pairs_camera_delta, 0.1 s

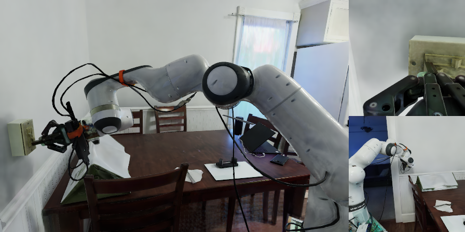R -492 95 698, -95 28 -15, -23 -94 -27, 0. Camera 598, 2 -98 -22

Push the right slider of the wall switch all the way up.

position x=+2 y=-15 z=-6 rotation rx=+0.0 ry=-0.1 rz=-0.1
